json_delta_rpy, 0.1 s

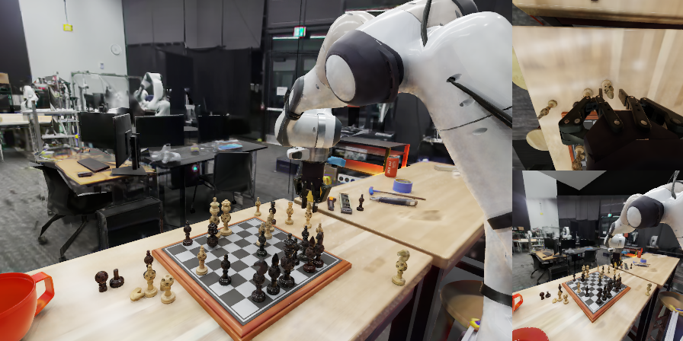R 555 -262 73, -1 0 -100, -100 0 1, 39. Camera 28 472 418, 72 -65 -25, -66 -75 5

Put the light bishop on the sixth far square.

{"arm": {"grip": 0.00}}
